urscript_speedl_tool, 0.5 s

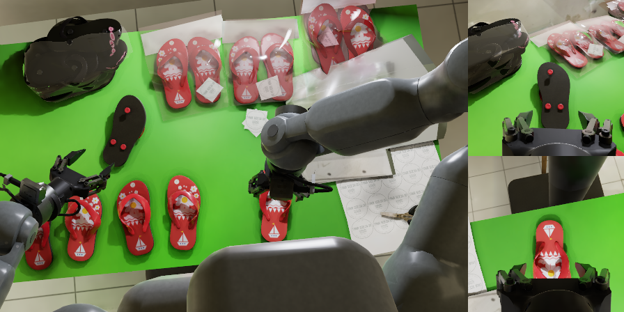R 95 1252 116, 2 97 -23, -100 3 7, 82. L -299 1244 202, 37 71 59, 89 -10 -44, 75. Camera 1339, 0 99 16, 100 0 0

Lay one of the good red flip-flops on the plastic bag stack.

speedl(in_tool([0.000, 0.000, 0.000, 0.00, 0.00, 0.00]), a=5) # right
rq_move(21) # right
speedl(in_tool([0.011, -0.001, -0.027, 0.00, 0.00, 0.00]), a=5) # left
rq_move(38) # left
